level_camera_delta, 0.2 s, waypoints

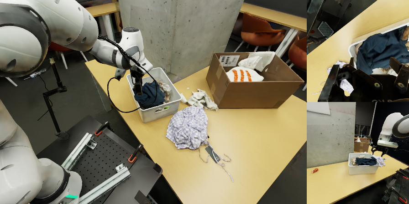R -76 589 625, 4 100 4, -1 -4 100, 89. Camera 866, 0 75 66, 100 0 0

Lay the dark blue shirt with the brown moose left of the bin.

R514506514504511503500
